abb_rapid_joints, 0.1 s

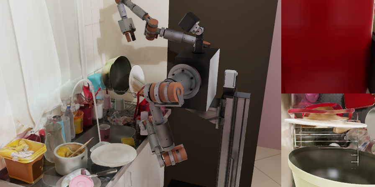R joints 15 91 152 -32 -77 138 159, 498 -353 559, -35 5 -93, 1 100 5, 71. L joints -78 -104 141 -101 -8 34 -64, 297 -111 66, 27 -90 -33, 10 -31 94, 44. Camera -372 1655 953, 35 -87 -34, -93 -37 0
T_ROB_R: MoveAbsJ [14.9,91.1,152.0,-31.8,-76.6,138.2,159.4], vmax, fine, tool0;
T_ROB_R: g_MoveTo 71.4;
T_ROB_L: MoveAbsJ [-78.3,-103.7,140.9,-100.6,-8.0,34.0,-64.0], vmax, fine, tool0;
T_ROB_L: g_MoveTo 44.0;

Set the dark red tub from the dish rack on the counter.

T_ROB_R: g_MoveTo 71.7;
T_ROB_L: MoveAbsJ [-78.5,-105.1,140.7,-100.8,-5.8,37.4,-65.0], vmax, fine, tool0;
T_ROB_L: g_MoveTo 33.0;
